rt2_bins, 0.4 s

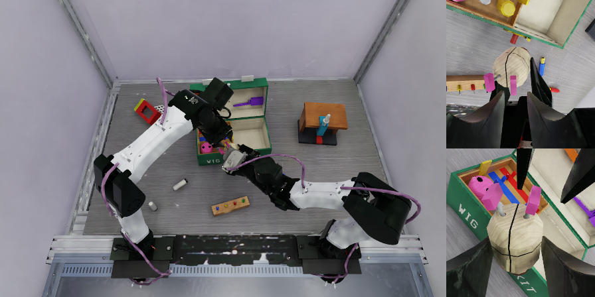R 286 -4 153, 75 63 -19, 62 -57 54, 51. L 288 28 227, 32 -20 -92, 49 -80 35, 24. Camera -159 17 955, 50 2 -87, 0 -100 -2

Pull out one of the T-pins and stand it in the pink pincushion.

0 128 128 128 128 128 128 224 128 128 128 128 128 128 186
